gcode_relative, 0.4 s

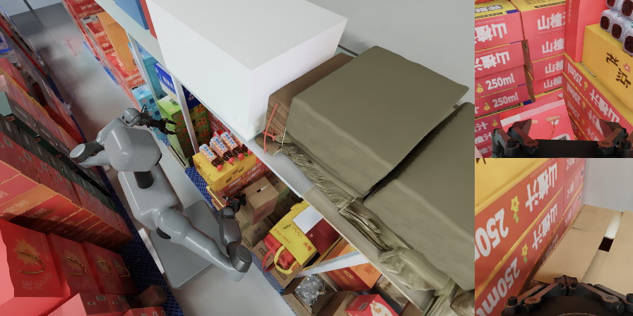R 485 -127 373, 71 37 -59, 46 -89 -1, 0. L 296 451 643, 76 -31 -57, -37 -93 1, 89. Camera 97 -615 1795, 30 46 -84, 83 -56 0

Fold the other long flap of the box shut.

T1 G91 G1 X-2.9 Y-6.5 Z5.6 A-0.4 B0.2 C0.0 S13.2
